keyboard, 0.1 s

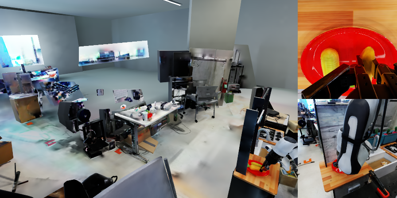R 901 953 1000, -24 95 20, -65 0 -76, 17. Camera 992, 0 33 94, 100 0 0

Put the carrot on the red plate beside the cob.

> x17
